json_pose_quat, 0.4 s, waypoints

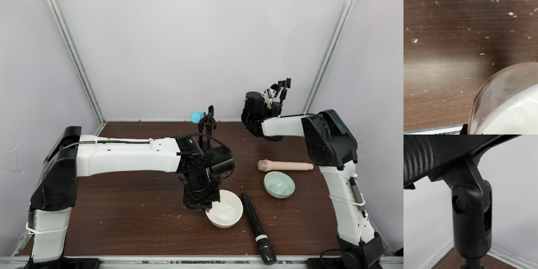R 546 -328 225, 54 -84 0, -84 -54 0, 11. L 145 -9 95, -1 -18 -98, 1 -98 18, 5. Camera -172 6 645, 78 0 -63, 0 -100 0
{"right": {"position": [0.546, -0.328, 0.225], "rotation": [0.339, 0.622, -0.336, 0.621], "gripper": 0.011}, "left": {"position": [0.145, -0.009, 0.095], "rotation": [0.091, 0.996, 0.005, -0.003], "gripper": 0.005}}

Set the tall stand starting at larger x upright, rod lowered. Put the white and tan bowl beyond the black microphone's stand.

{"right": {"position": [0.548, -0.326, 0.216], "rotation": [0.342, 0.631, -0.324, 0.616], "gripper": 0.000}, "left": {"position": [0.145, -0.009, 0.096], "rotation": [0.091, 0.996, 0.008, -0.008], "gripper": 0.000}}
